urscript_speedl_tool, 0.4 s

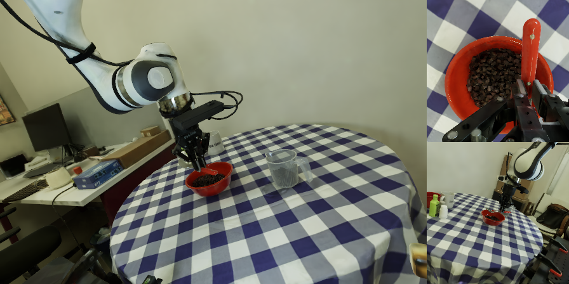R -115 236 569, 1 100 1, -78 1 -62, 14. Camera 343, -9 29 95, 95 30 0

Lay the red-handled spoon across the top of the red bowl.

speedl(in_tool([-0.010, -0.009, 0.006, 0.00, 0.00, 0.00]), a=5)
rq_move(255)
